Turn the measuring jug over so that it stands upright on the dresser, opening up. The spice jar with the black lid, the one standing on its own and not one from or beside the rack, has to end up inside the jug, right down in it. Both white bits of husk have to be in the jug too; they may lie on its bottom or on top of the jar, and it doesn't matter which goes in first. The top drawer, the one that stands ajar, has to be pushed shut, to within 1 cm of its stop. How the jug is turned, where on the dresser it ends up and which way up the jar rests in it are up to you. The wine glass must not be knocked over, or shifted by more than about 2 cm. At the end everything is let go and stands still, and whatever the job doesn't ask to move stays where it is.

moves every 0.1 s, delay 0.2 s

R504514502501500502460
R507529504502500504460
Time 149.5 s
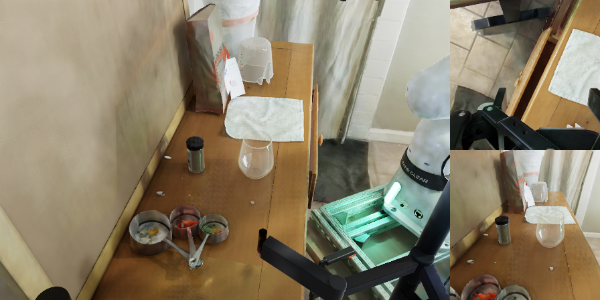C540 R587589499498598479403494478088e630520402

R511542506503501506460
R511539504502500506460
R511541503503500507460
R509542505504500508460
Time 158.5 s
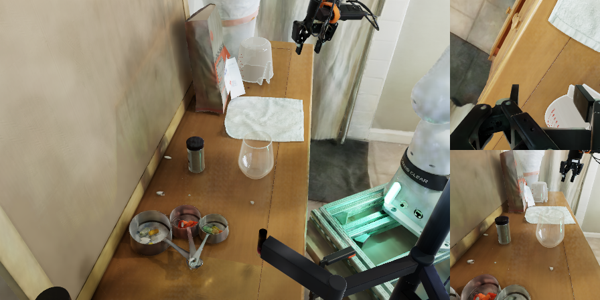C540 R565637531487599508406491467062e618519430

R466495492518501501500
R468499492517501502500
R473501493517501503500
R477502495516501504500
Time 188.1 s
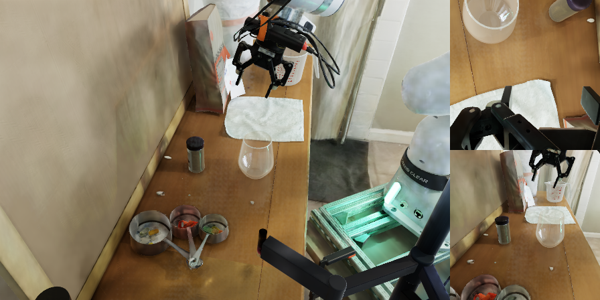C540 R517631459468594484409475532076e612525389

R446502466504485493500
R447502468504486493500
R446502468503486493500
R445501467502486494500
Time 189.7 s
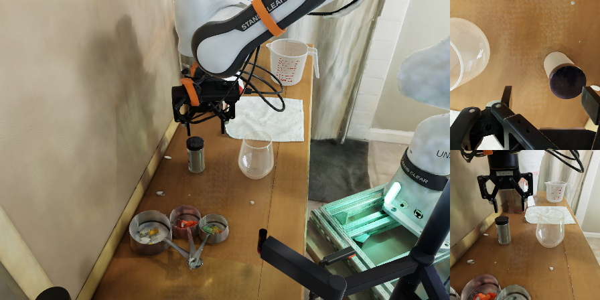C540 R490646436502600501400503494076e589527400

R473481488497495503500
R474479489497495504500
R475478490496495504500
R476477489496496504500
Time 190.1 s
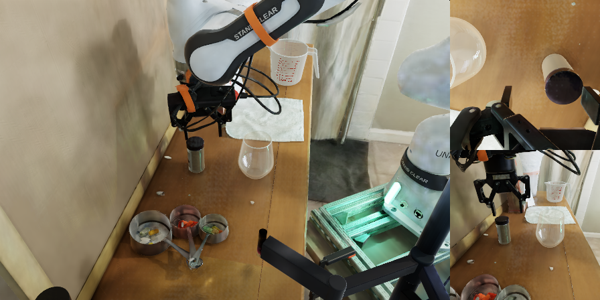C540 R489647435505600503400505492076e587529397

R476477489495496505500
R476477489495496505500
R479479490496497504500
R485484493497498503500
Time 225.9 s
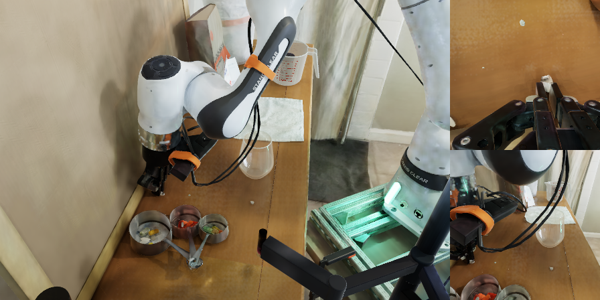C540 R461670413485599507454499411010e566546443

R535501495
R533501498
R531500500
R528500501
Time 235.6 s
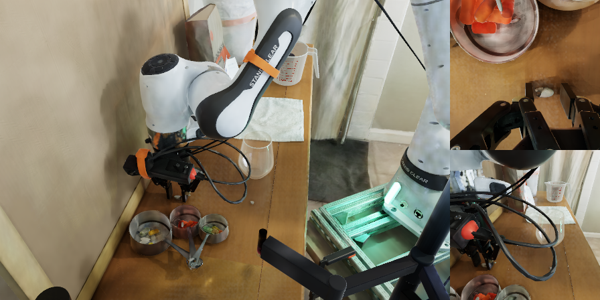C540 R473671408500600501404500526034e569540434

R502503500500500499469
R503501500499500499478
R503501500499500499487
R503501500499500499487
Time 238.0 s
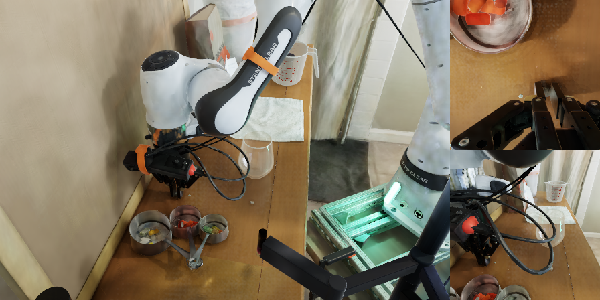C540 R473670412500600501404499528013e570540435

R538465537
R535469529
R536471530501498499490
R536472531
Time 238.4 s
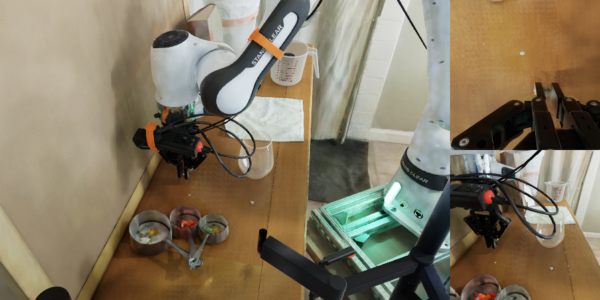C540 R477665423500600500404499529013e576535437

R538471534
R534474528500499499490
R534474530
R536474531
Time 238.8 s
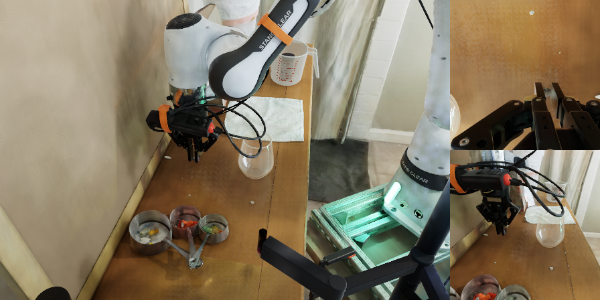C540 R483660433500600501405499530013e583531436

R538473534
R534476528
R535475529
R536476530
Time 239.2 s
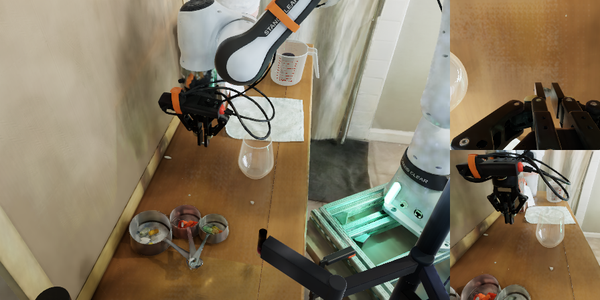C540 R489656443499600500405499531013e589527435

R538475534500498499490
R534478528
R535477529
R536477529500499498490
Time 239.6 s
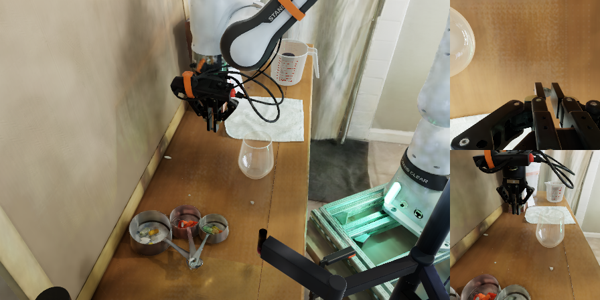C540 R495652453499600500405499531013e594525433

R538477532
R533479526
R533479526
R534479527
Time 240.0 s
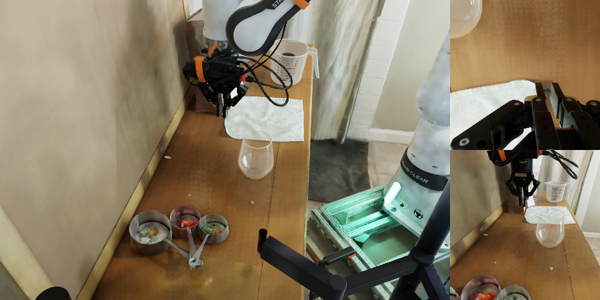C540 R501648464499600501405499532013e599523432

R536479530
R532481524
R532481524
R533480525499498499490
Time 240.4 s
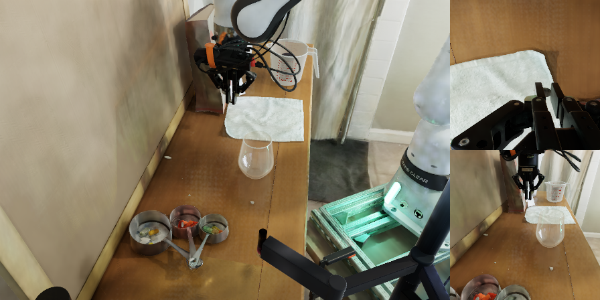C540 R507645474500600502405499533013e602522431

R535479528
R530481522
R530481523498499500490
R529481524
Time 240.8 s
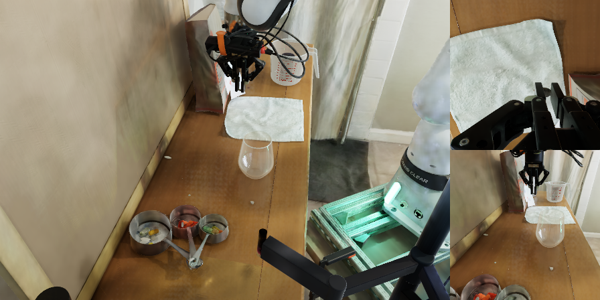C540 R513642485500600502406499533013e604521430

R531480528
R526481521
R525481522498498500490
R525480524498498500490
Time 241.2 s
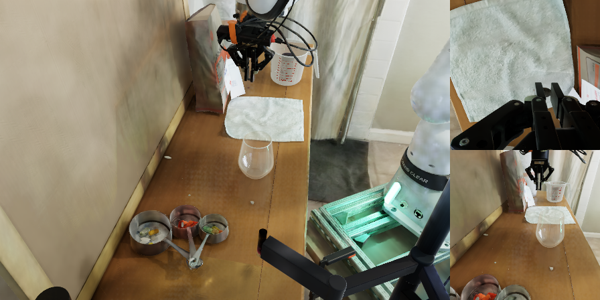C540 R520640495500600503406499534013e606521431

R527480528498498500490
R524481522498498500490
R524482524497497499490
R524483525497497499490
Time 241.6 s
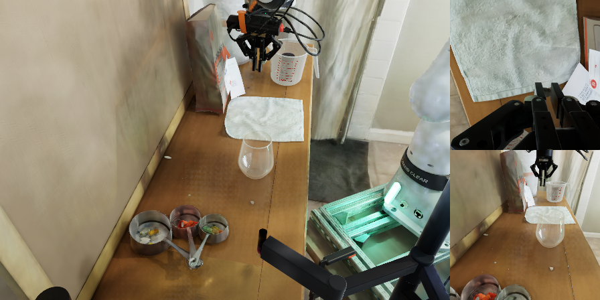C540 R526637505500600503407499535013e608521432

R526483530497497499490
R521487524498497500490
R521489526498497500490
R521491528497497499490
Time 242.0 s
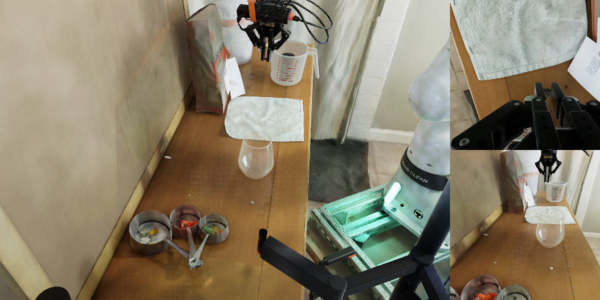C540 R533634515500600503407499536013e609521434

R523490533497497499490
R520491527497497499490
R521492529498497499490
R521494530498497499490
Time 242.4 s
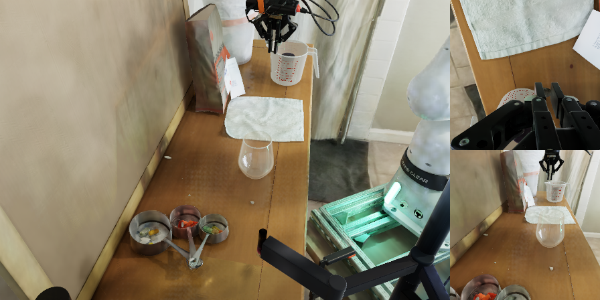C540 R539632525499600503407499537013e609522437

R523494534498497499490
R519494527497496499490
R520498528497496499490
R520503529497496499490
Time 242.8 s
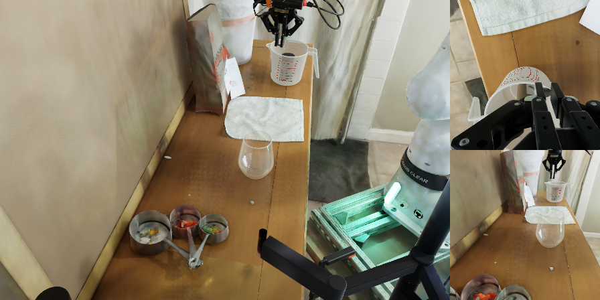C540 R545632535500600503408499538013e608523442

R521506531498497499490
R517504524498497500490
R512509519498497500490
R508512513498496500490
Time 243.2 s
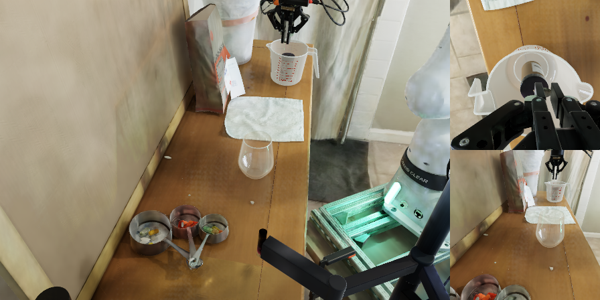C540 R551635545500600502408499539013e608525447

R505514510499496501490
R503512508499496501490
R502510505499497501490
R502507502500497501490
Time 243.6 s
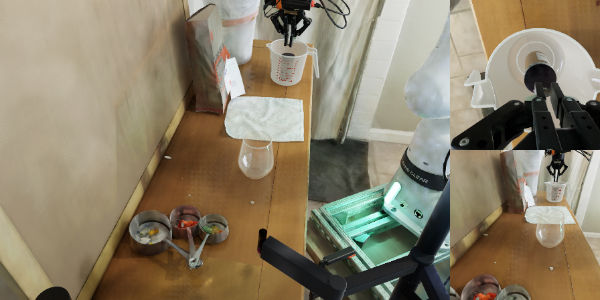C540 R554640549501600501408501539013e607527453

R501504500500496501490
R501503499500496501490
R501502498500497501490
R501503498500497501490
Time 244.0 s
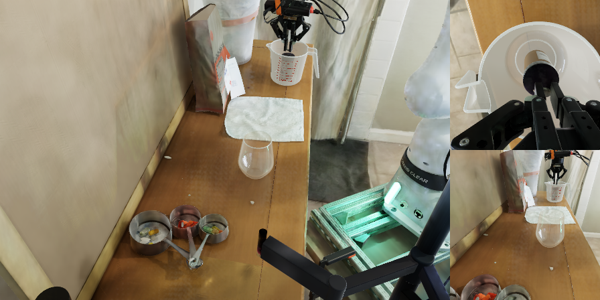C540 R554645551501600501408501539013e606529455

R502503497500497501490
R502501497500497501490
R502498496500497501490
R503495496500497501490
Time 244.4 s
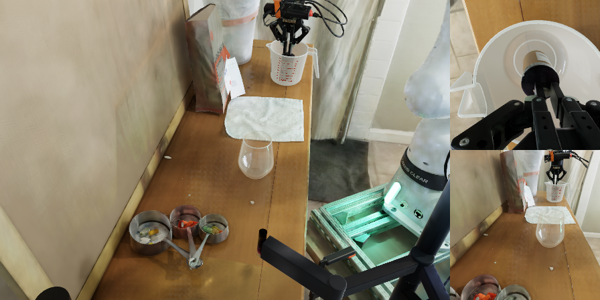C540 R554647551501600501408501539013e606530457

R503494496500497501490
R503494496500497501490
R503494496500497501490
R503494495500497501490
R502494495
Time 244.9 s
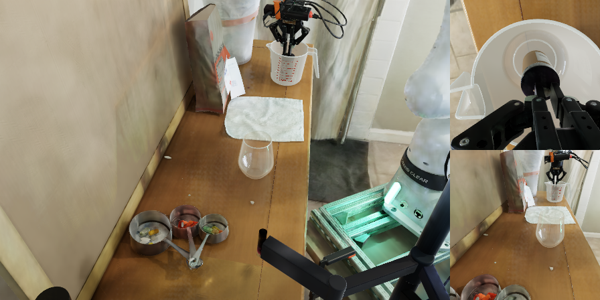C540 R554648551501600501408500538013e606530457

R501494494
R500495494
R500497495
R500499497
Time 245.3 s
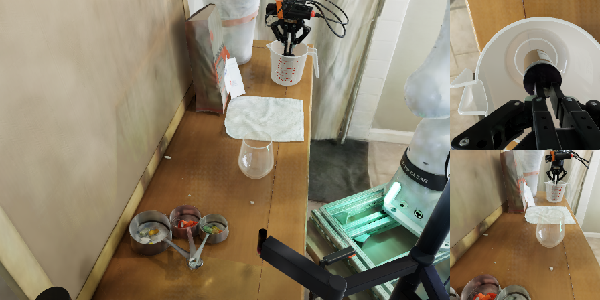C540 R555647551500600501407500536013e606529456

hold
hold
hold
R498501501
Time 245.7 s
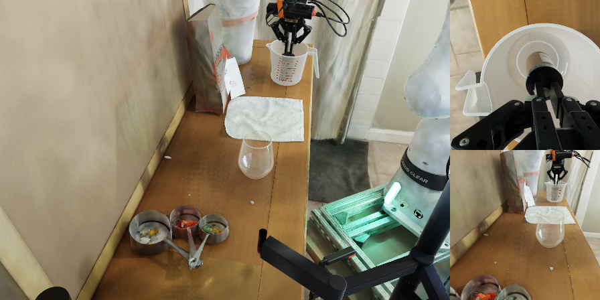C540 R555646550500600501407500536013e607529455

R498501501
R498501501
R498501501
R499501501
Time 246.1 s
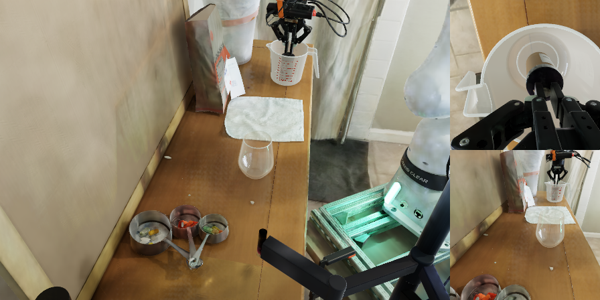C540 R555646550500600501407500536013e607529455

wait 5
R499501501500500500528
R499501501500500500528
R499501501500500500527
R499501501500500500518
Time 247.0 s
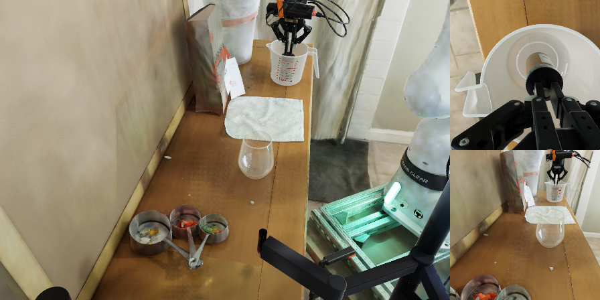C540 R555646550500600501407500536017e607529455

R499500501500500500510
hold
hold
hold
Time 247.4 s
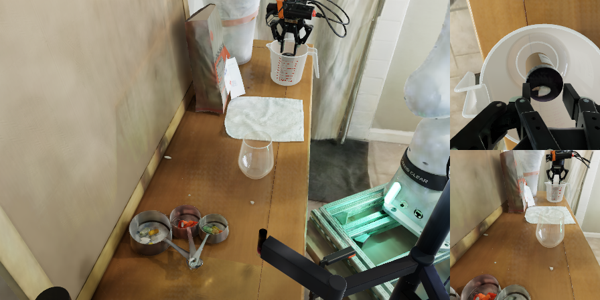C540 R555647550500600501407500536040e607529455

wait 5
R500490500
R500479500
R496469483499500499490
R494462464499500499490
R493462450499500499492
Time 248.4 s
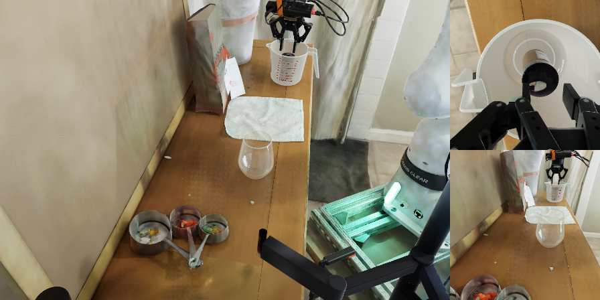C540 R554645551499600501407499536039e607528455

R494465442
R498470439500503498500
R504479451500504498500
R505482451500504498500
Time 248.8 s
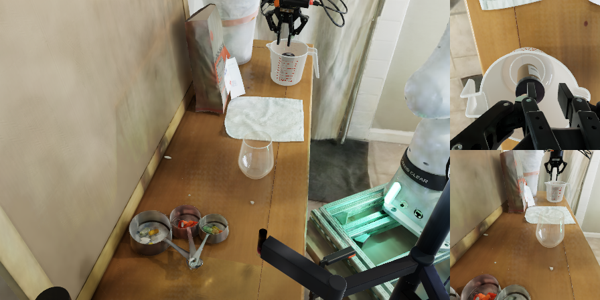C540 R549635542498600500406498534030e608525447

R505484451500504498500
R503483447500504498500
R504485455500504498500
R503484453500504498500
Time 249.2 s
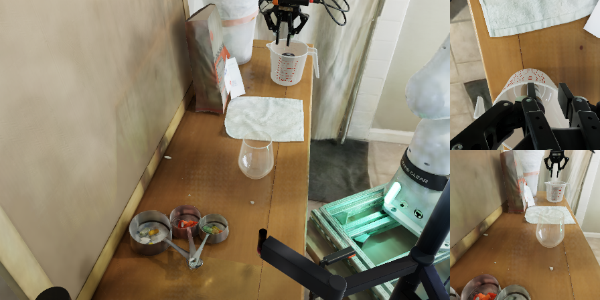C540 R546630531498600500406498534030e610522438

R503484451500504498500
R502483447501504498500
R504486455501504498500
R504486453501504498500
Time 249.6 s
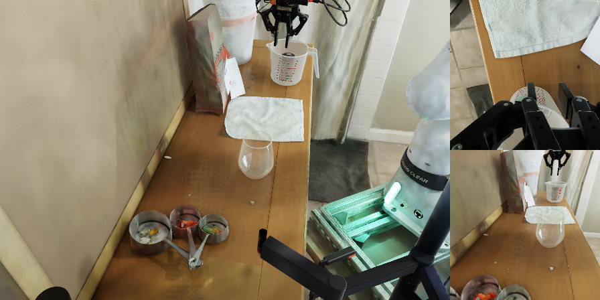C540 R543626519499600499406499534030e612520430

R504487452501504498500
R503486448501504499500
R504489457501504499500
R505489455501504498500
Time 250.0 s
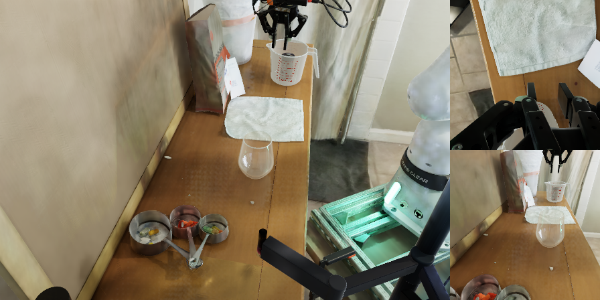C540 R540622508499600499406499534030e615519422

R505489454501504498500
R503489449501504498500
R504491458501504498500
R504492457502505498500
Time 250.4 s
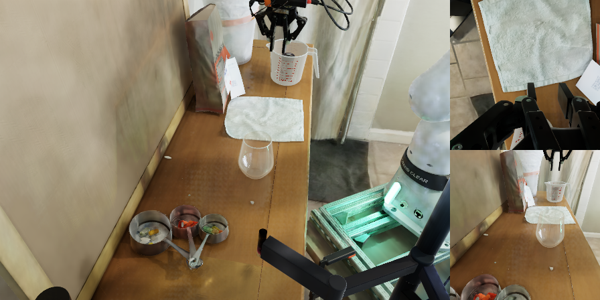C540 R538619496499600499406499534030e618519414

R504492455502505499500
R502493451501505499500
R505494459501504498500
R505494458502504498500
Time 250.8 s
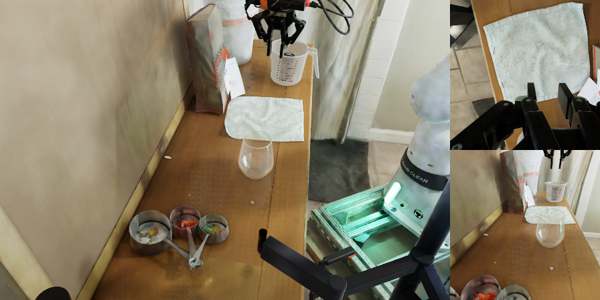C540 R534617484499600499406499535030e621519408

R504495457502504498500
R502496452501505499500
R505497461502505499500
R505499460502505498500
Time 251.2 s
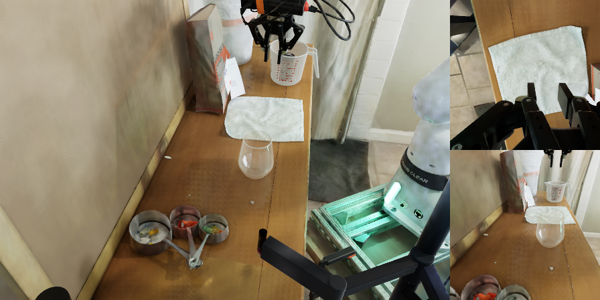C540 R532615472499600499406499535030e624520402

R505500459502504498500
R503501454502504498500
R504501462502504499500
R504502462502505499500
